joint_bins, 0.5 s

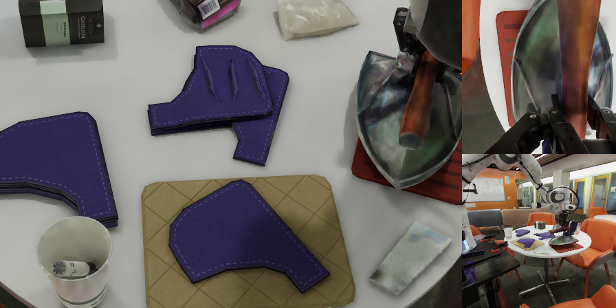R joints -8 48 -7 -88 7 138 1, 694 -182 146, 4 -2 -100, 35 94 -1, 31. Camera -14 191 871, 60 -9 -79, -5 -100 8

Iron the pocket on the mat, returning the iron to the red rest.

123 152 129 153 129 125 126 0
